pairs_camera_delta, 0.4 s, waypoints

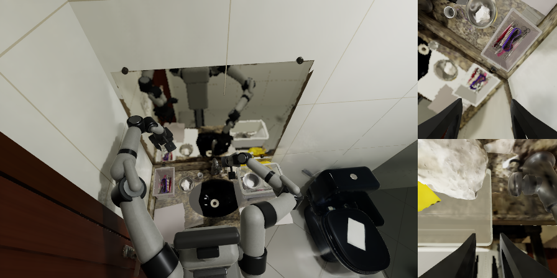R 124 151 1199, -5 18 98, -99 10 -6, 24. L -231 39 946, 2 61 79, -77 51 -38, 48. Camera 1182, -2 -62 -79

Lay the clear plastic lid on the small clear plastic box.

R: position x=-2 y=-8 z=+9 rotation rx=+0.7 ry=-0.3 rz=-0.8 grip=-1 | L: position x=+0 y=+1 z=-1 rotation rx=+0.2 ry=-0.5 rz=+0.5 grip=+1
